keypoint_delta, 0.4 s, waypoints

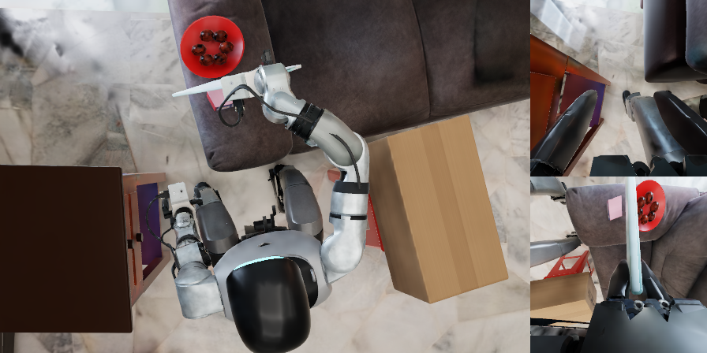R 36 987 193, -12 97 23, -23 -25 94, 8. L -182 1351 -72, -19 85 50, 97 9 22, 78. Camera 1898, 5 100 -2, 100 -5 0

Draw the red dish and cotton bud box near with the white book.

R508536502493498503496503488 L500500500
